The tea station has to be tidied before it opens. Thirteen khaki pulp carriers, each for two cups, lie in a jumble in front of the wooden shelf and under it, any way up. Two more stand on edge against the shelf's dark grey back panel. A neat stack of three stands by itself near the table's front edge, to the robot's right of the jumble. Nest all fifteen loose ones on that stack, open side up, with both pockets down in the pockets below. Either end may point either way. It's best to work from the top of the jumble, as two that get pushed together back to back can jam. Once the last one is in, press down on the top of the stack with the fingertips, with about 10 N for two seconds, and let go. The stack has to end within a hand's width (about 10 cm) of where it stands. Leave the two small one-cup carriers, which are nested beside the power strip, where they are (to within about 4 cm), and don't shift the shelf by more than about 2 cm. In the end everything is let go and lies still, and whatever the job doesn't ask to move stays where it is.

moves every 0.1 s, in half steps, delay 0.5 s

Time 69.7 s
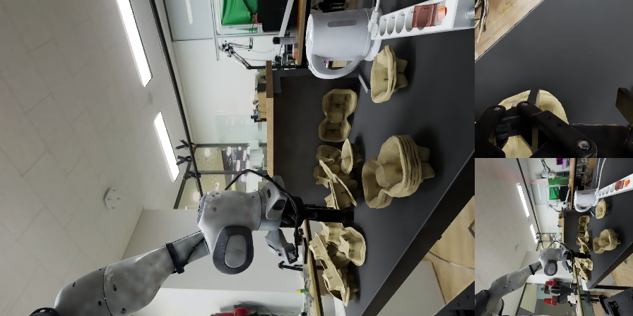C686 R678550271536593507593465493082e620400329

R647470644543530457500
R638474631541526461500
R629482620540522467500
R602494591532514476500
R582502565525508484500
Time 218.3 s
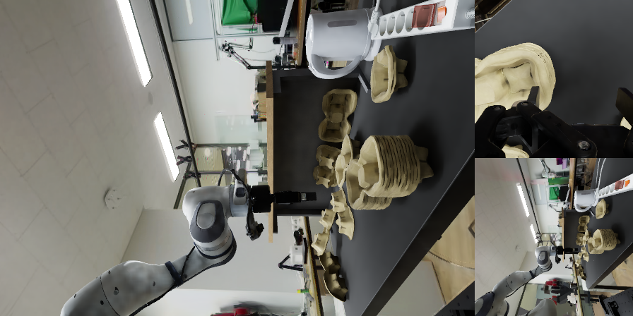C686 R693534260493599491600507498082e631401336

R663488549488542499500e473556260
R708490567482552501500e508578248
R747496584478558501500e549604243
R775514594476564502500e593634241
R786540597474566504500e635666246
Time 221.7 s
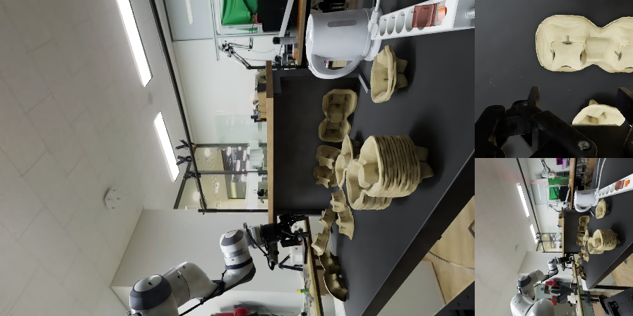C686 R767542286479595475579502439082e677433334

R488586467492494497500
R486554463494496498500e518536539
R490526463496496496500e511526543
R492514465494494498500
R498504474492492497500
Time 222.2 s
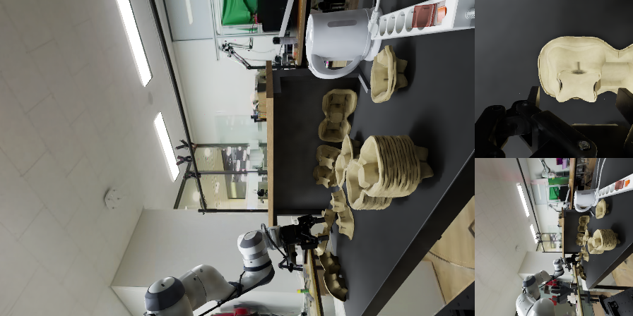C686 R765567288477594476578503437082e682441338

R497502478492494497500
R500494476494494496500e502506532
R500488474494494496500e500506534
R500486474494494498500
R498488476492494497500
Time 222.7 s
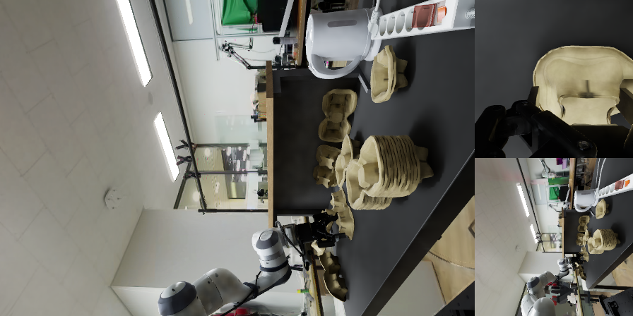C686 R764574286477594477577503437082e685448341

R497492478494494498500
R496492476494496498500
R496492474494496498460
R495492478494496498460
R495496488496496500460
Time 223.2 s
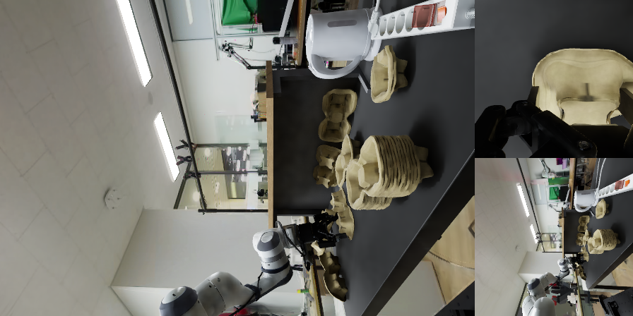C686 R764574286478595477578503437082e686449344

R494500496498498500460
R496500502500500500460
R498500502500500500460
R498500502500500500460
hold
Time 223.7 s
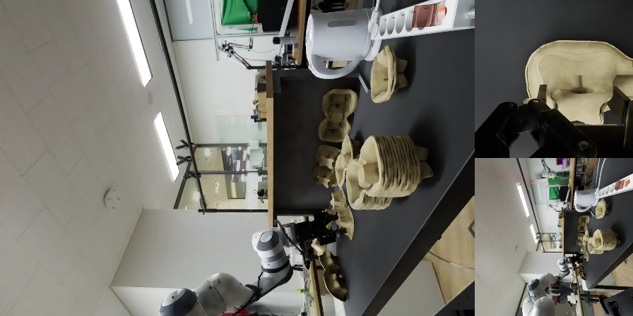C686 R764573283479594474579500438062e686449345

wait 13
R498488502
R498478502
R498444500
R500412500
R490392497502494500490e467438520
R476384498502490502490e458426523
R434414500504470502490
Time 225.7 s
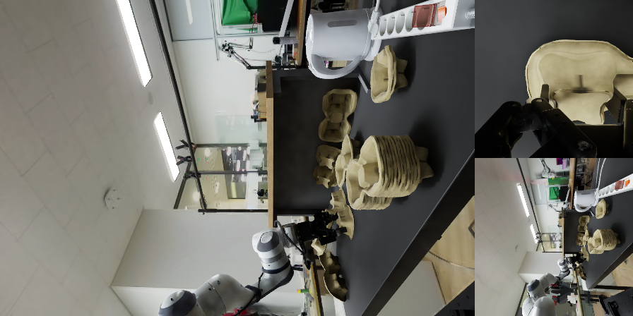C686 R763573283479594473579500439062e685448347

R397446505508454503490
R348480502508430501490
R312496500506412500490
R295500505502404500490
R293498513502404500490e375384474
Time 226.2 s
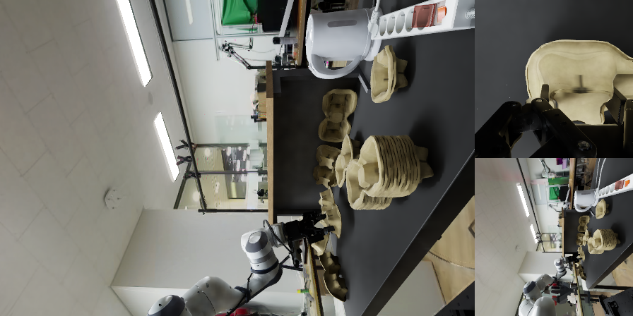C686 R761558282483595472584500446062e678437349

R332504521502420500490e405416476
R374512522502436500490
R435530516500460500490
R480546505500476500490
R508550495498486500490
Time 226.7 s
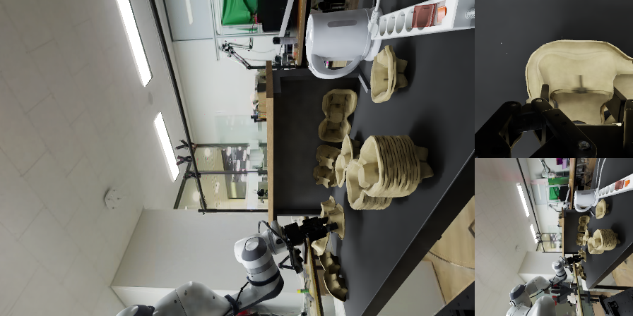C686 R732560279497594467600501492062e666422349

R521552485496492500490
R521546477496496500490
R523538477496496502490
R527526478
R531514478
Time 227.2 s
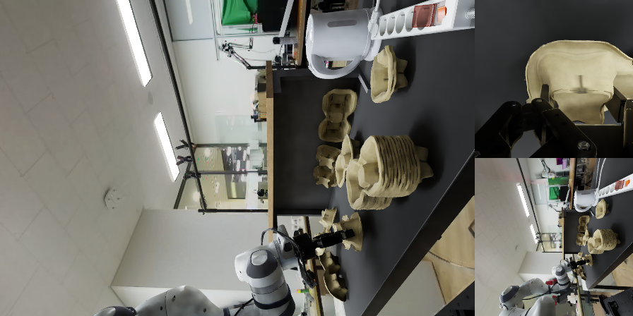C686 R713567284505595471598500518062e659415346

R533510478496498498522
R531510480496498498522
R531510480496498498522
R529510480496498500518
R527510480496498500505
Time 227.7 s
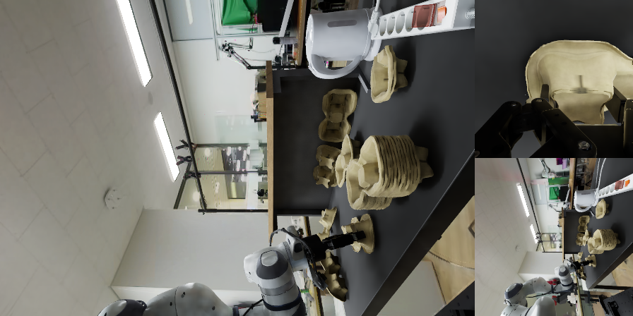C686 R712571284505595470598501519062e663418344

R527510480
R529508480
R525508482
R519508485
R509506491
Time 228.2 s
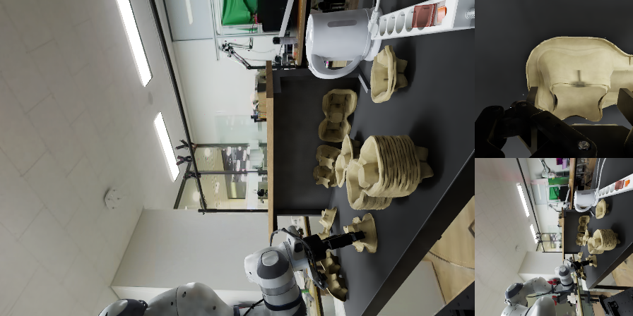C686 R713571284505595470598501520083e664418344

R502502496
hold
R498494504
R498494504
R498494504
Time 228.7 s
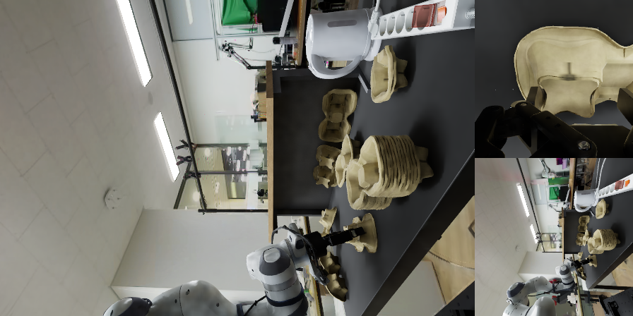C686 R716573281506595468598501520084e666420344

R498494504
R498494504
R498494504
R498494504
R498494504
R498494504
R496496504
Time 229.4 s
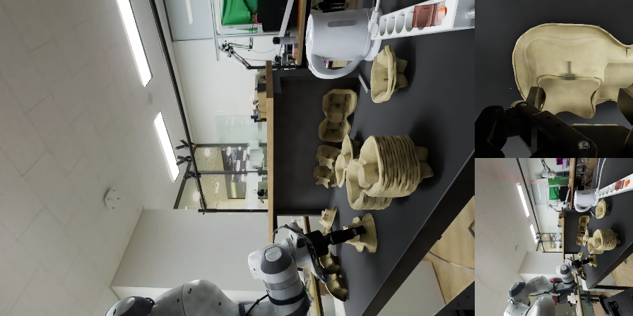C686 R717573281506595468598501521084e667421344

R494498502
R492500501
R494500502
R496500502
hold
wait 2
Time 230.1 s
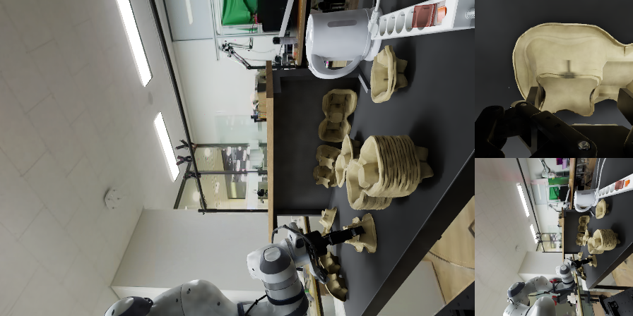C686 R717573281506595469598501521084e666421344

R498500500490502497500
R496502502480500495500
R494504504463498490500
R494510506449498485500
R492516499437496484500
R497516488429496481500
R504510474433494484500
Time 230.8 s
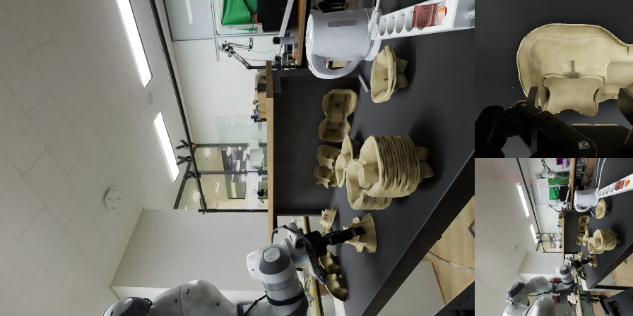C686 R716572281507594467598500519084e666422349

R510500465441494484500
R515492461457494487500
R519486461471496490500
R522484465484498493500
R524484473492498495500
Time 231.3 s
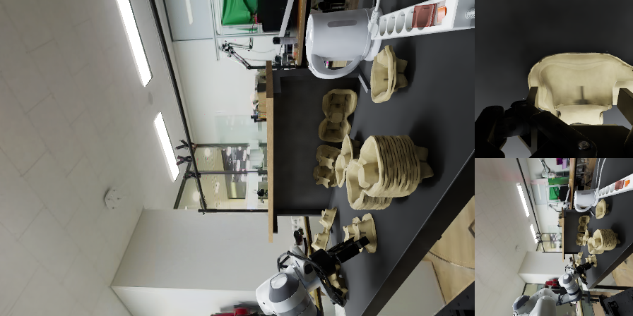C686 R712574287513582444598498519084e668435374

R523486479494498496500
R521492483
R515496487
R511498489
R505502490496498500460
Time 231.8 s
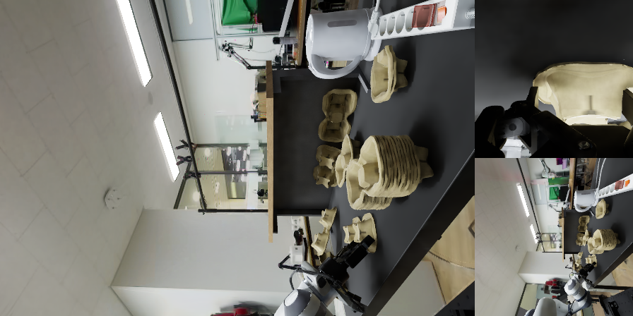C686 R711574284516572432598498521084e666451392

R500504494498498500460
R498504496498498500460
R498504500500500502460
R498504502500500502460
R498504504500500502460
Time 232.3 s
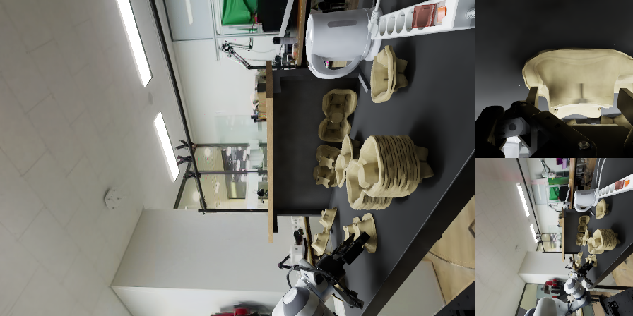C686 R714572282518571432598496522083e666452392

R498504504500500502460
R498504504
R498504504
R498504504
R498504504
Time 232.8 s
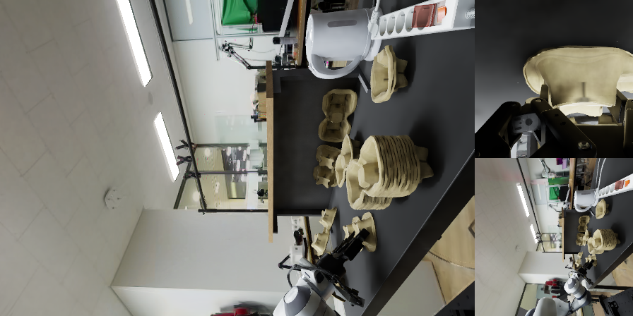C686 R714572282519570431597496523063e666453393

R498504504
R498504504
R498504504
R498504504
R498504504
R498504504
R498504504
R498504504
R498504504
R498504504
R498504504
R498504504
R498504504
R498494504
R498484504
R498452504
R498420504
R496390502502500504490
R490374505503498508490
R476370502506490532490
R464376498506480557490
R459384485508468587490
R458392475511458607490
R464410466516452619490
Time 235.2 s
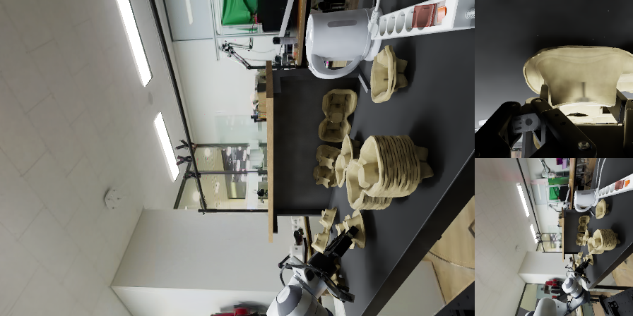C686 R718558279518566427597502526063e660446394

R475424458522450626490
R479450453530448626490
R484468445534450626490
R486494439540450625490
R490512435544452625490
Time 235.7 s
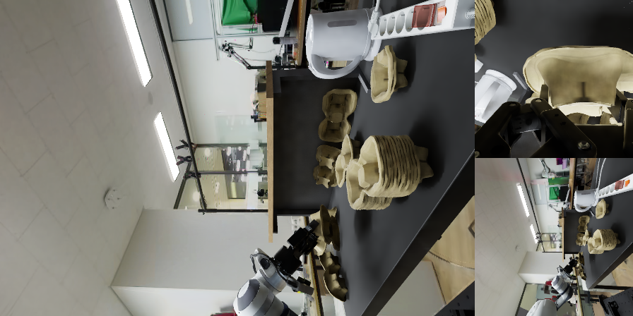C686 R713537275492568427568557546063e651431389

R492534431550456623490e611544401
R495548428550458623490e618580417
R497564424549460615490
R499578422547464611490
R503582428534472588490
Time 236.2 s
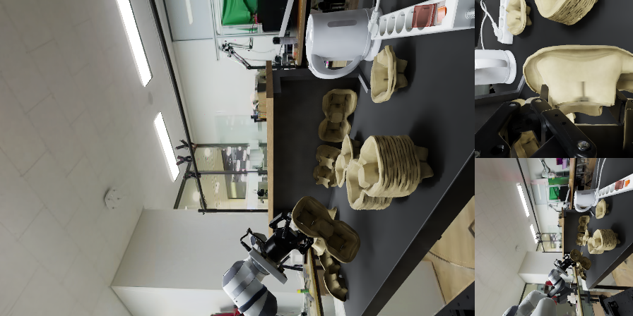C686 R710536269458562434488568572063e661426373

R508578434526480570490
R513564447511488541490
R517546459503494522490e537582484
R518526467497498508490e522556493
R520512473
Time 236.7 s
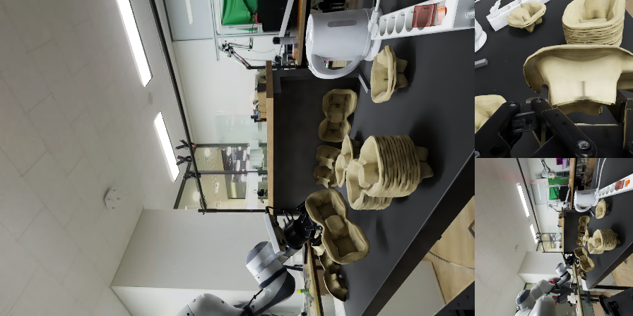C686 R707551263435548442441516579063e677439360

R520498475
R518492477
R516490477498502494490
R516490477501502492490
R516492477501502492521
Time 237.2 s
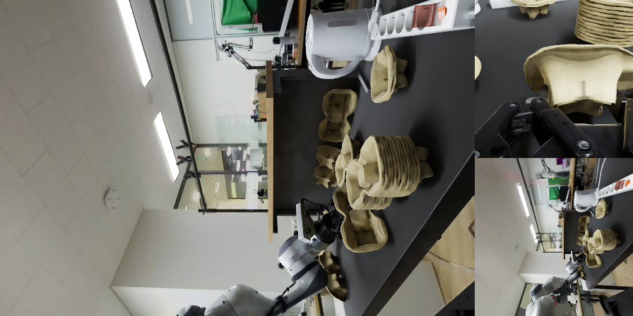C686 R706567260430538440435499576063e687457356

R516494477501502492521
R516494477501502492521
R516492475499500492517
R524478475499500492505
R531468480499500492500
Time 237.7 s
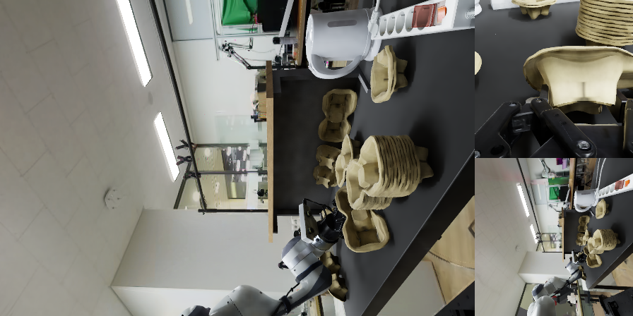C686 R706568260429537440435499576065e688460357

R548448499498502494500
R559434520
R564420534
R565410542500502494500
R542388533509502485500
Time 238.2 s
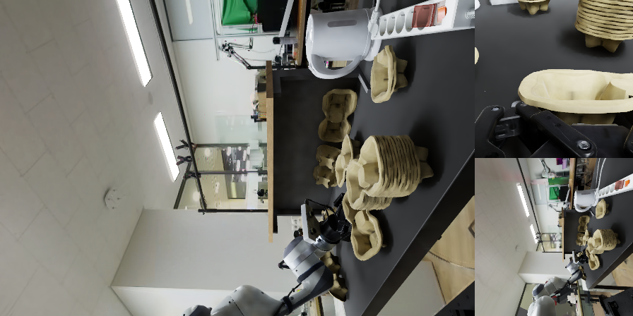C686 R708569260430538440435499576084e688460357

R517366521520502475500
R480334505537504456500e394288491
R446314497554506441500e340234462
R418326497569504426500
R397352509579504419500
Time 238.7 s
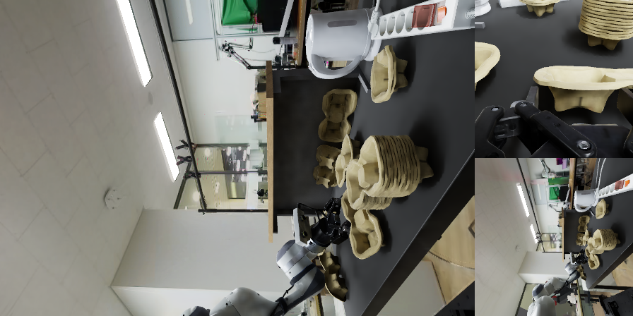C686 R720560266432541439434500575084e684452357

R390410525586502413500
R394452535588498411500
R403504540586496411500
R415536541582494413500
R429568540573494419500
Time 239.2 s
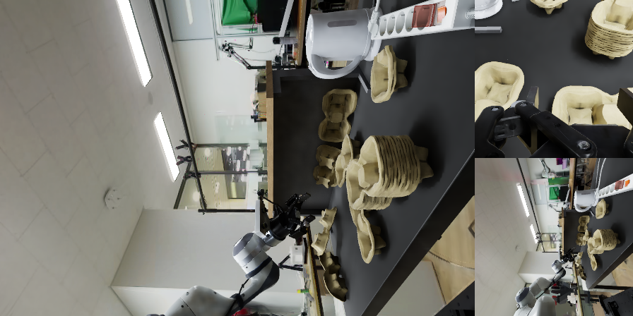C686 R718532261448571452434503575084e666427352

R442584532565496426500e361502387
R458578525546498445500e400516397
R478572531535500460500e418524397
R497556540526498472500
R507540545519498481500
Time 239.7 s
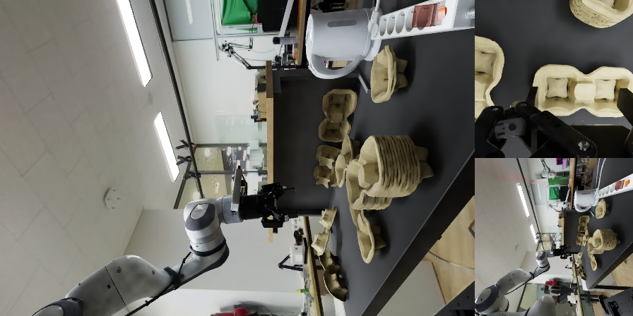C686 R702528261495600498434499575084e628402327

R511524541513498489500
R508518535508498493500
R502516530506500496500
R500518528506500496500
R500516524506500496500
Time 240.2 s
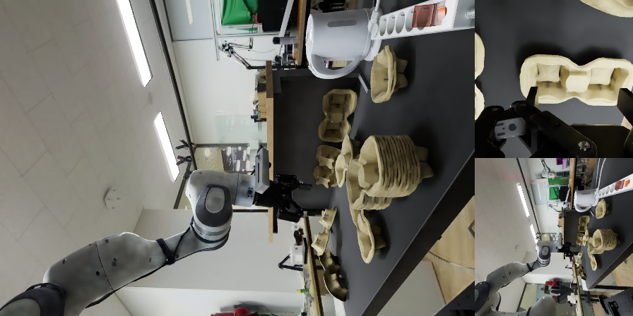C686 R695538260520597516434501575084e614403315

R501512518506500496500
R501506510
hold
hold
hold
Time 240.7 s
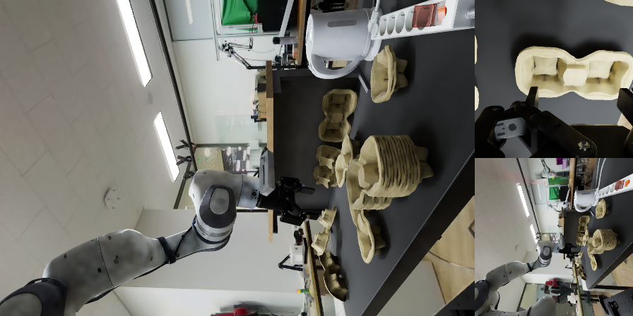C686 R696539263521596518433500575084e611404312

R498498496
R498498496
R498498496
R498498496
R498498496
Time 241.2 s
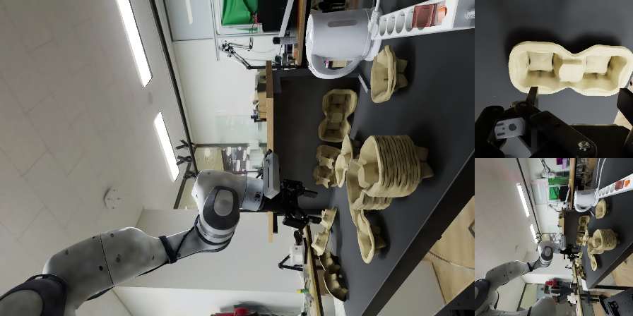C686 R696540265523595521434499575084e610404310

R498498496
R498498496
R511516511487502513500
R522532525476504527500
R530548538469506538500
R526548538465506542500
R528548540461506544500
R519536523466508534500
R517554517468508532500
R511574517472508530500
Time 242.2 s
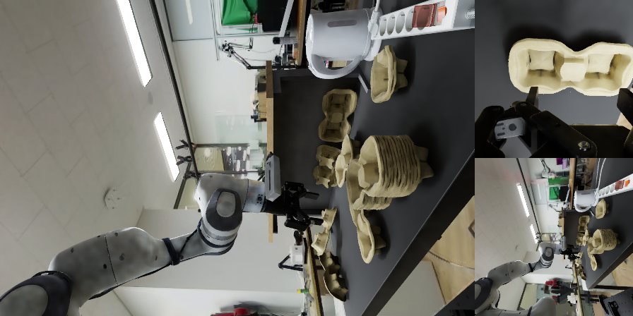C686 R700545269513598514434498575084e616405310

R500602506482508523500
R492628499497506512500
R485626491506506506500
R481614485510506501500
R491586489508504499500
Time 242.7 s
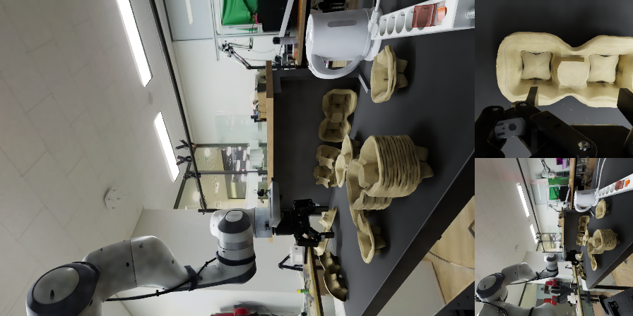C686 R705553275493599490436503576084e629408307

R496562496
R502538502
R504522506
R501512508
R500508506
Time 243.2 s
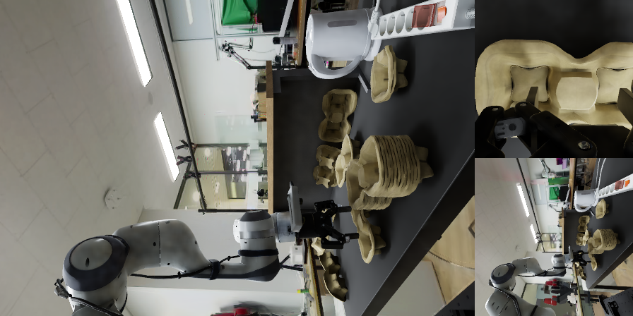C686 R703570273489599491436500577084e635415297

R496510506
R494510506
R494510504
R494510504
R494510506500502502460
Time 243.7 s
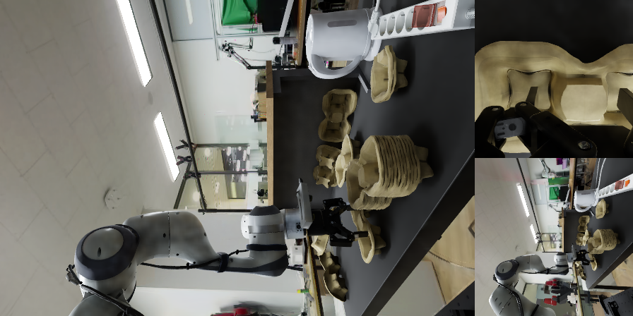C686 R704573273490599492436500577084e637419293

R494508506500502502460
R496506506500502502460
R496502502500500500460
R498500500500500500460
R498500500500500500460
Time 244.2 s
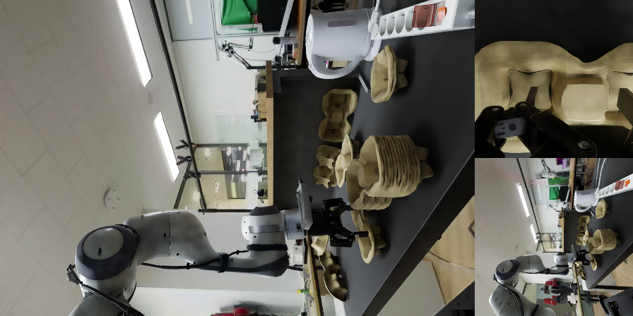C686 R704573273490599491437501578084e637419293

R498500500500500500460
hold
hold
hold
hold
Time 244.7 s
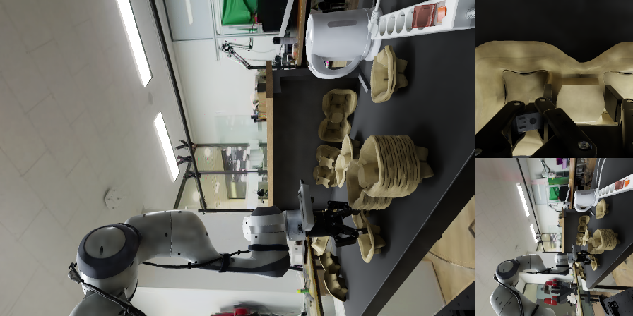C686 R703574274490599491438500578057e636419293

R498490500
R498480500
R498450500
R498422500
R490392497500504500490
R476374492500506502490
R447370483498528502490
R422374473496546500490e452412659
R391380457496576498490e460418684
R367384443496598498490
R354392434494614500490
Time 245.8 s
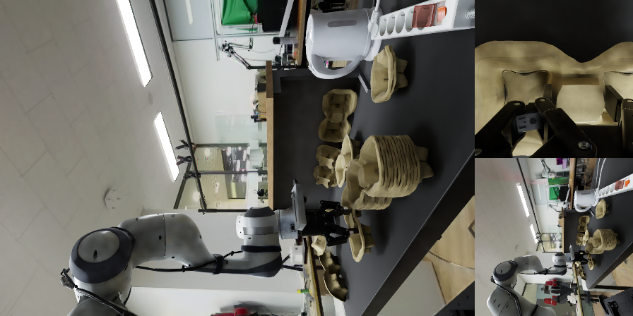C686 R707565274492599494440500580057e633415298

R350402432494622500490
R354422434496628502490
R360438437498632500490
R366460439502632500490
R372478440504634500490
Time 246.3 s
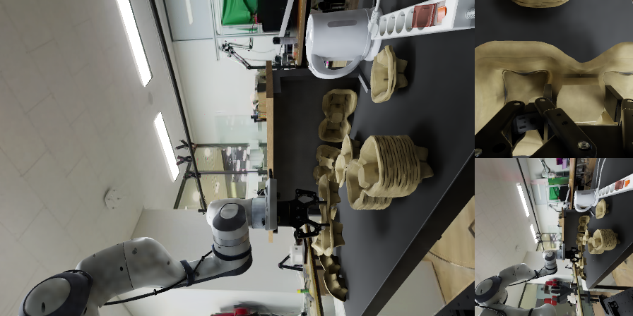C686 R689543264493600501494499600057e626403320

R385494447506622500490
R401504454506612500490
R434508468506584498490
R461510477506560498490
R487506487506534496490
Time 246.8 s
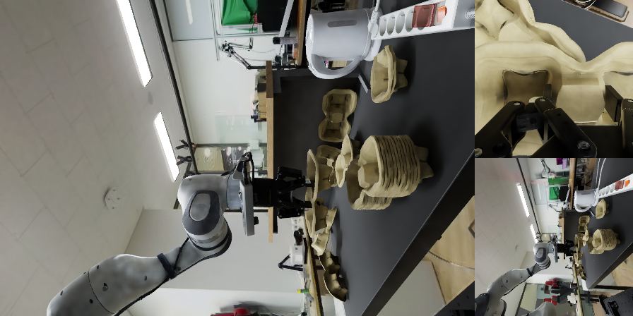C686 R665535252493600505565501576057e623400333

R503500488504518496490
R507494488502508496490
R509492491
R507492490
R507492490
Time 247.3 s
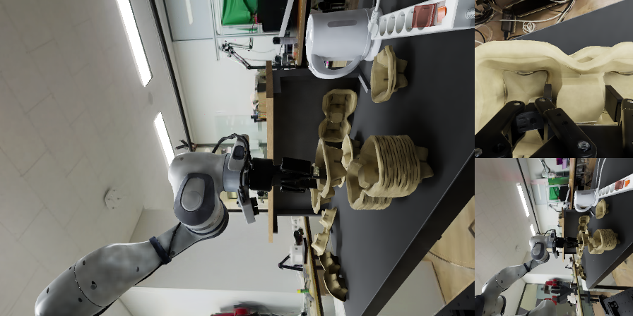C686 R649537246495599510595502532057e621400330

R505494492
R504496496
R506498500
R506500502
R506500504
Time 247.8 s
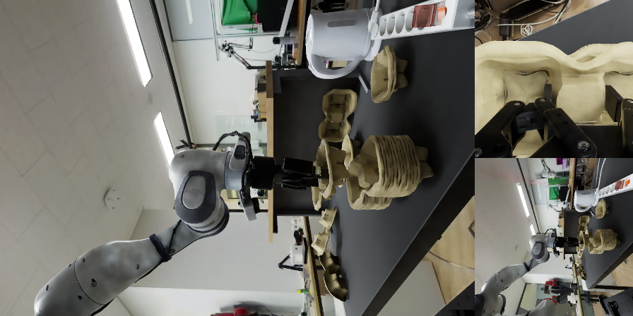C686 R650537245495599510596501529057e620400328

R504500504
hold
hold
hold
hold
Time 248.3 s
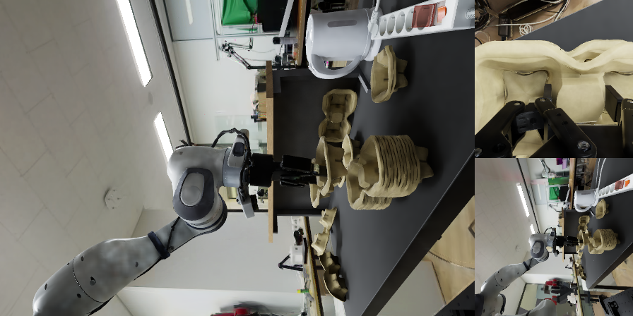C686 R650536244496599511596500528057e620400328

hold
hold
hold
hold
R496514500502500500490
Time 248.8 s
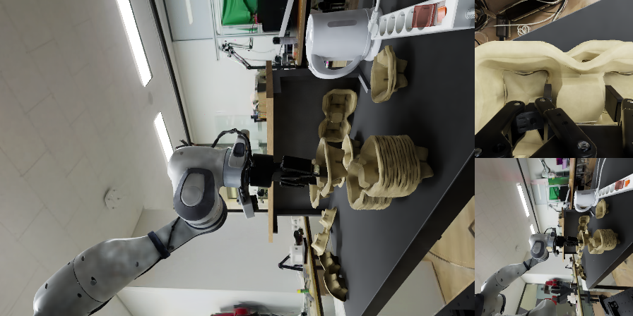C686 R651536244497599511596500528057e620400328

R492530497504500500490
R490552495
R490570493506498500490
R493582490
R499590488
R503582488
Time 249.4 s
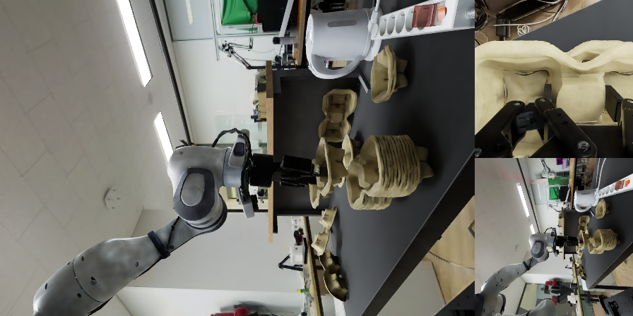C686 R650537244497599512596499529057e620401326

R505574488
R505558488
R505548486
R507536486496502504490
R507528486494502504490
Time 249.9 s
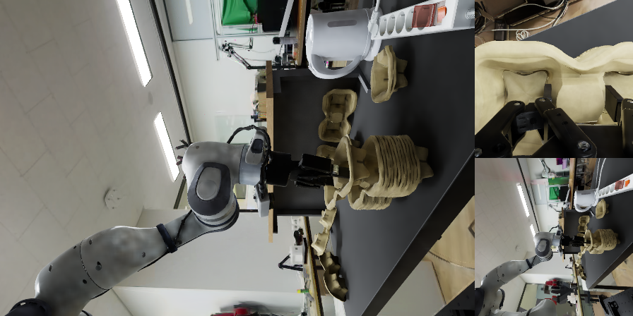C686 R649548245497599516595498530057e616403316

R509520489494502504490
R507516490494500504490
R507516490496500504525
R505516490496500504525
R505516490496502502525
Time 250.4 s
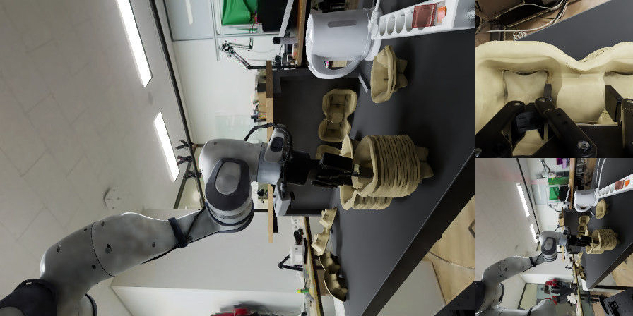C686 R648556245498599517596497529057e613405308

R507514492496502502521
R507496492496500502508
R507480492
R507442490
R508408495
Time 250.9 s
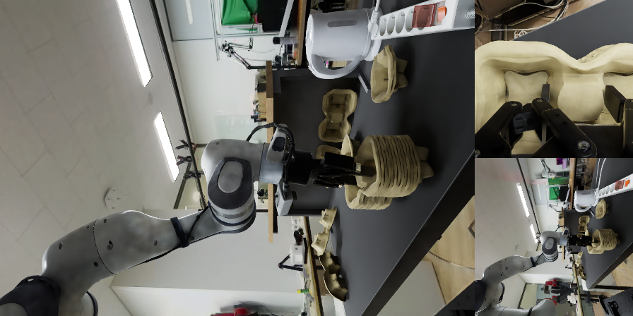C686 R649557245497599516596498529073e613406307

R526396508493508508500
R539396519487516515500
R577418545481534521500
R612438565476548525500
R643456583475560520500
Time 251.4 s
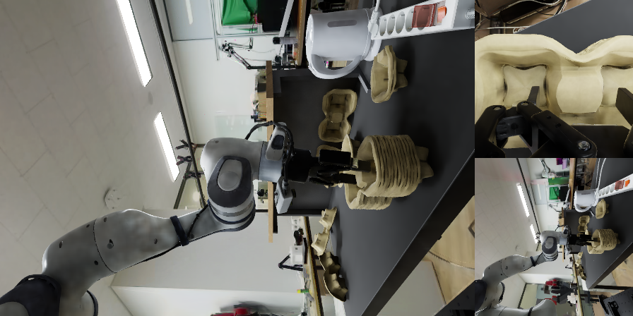C686 R650553243499599516596497528081e614405309

R655468590475566514500
R653474586480570507500
R651478576482572501500
R656484566489574489500
R664492563495574482500
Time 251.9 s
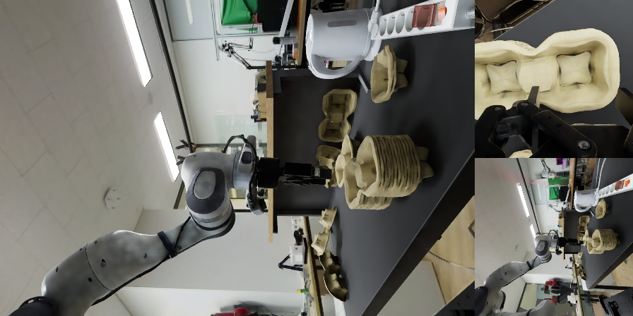C686 R669539248493599507600507507081e621401322

R676504563508572468500
R684516566519572461500
R690526570531572452500
R693532577544574445500e530546380
R695538581558572438500e531566356
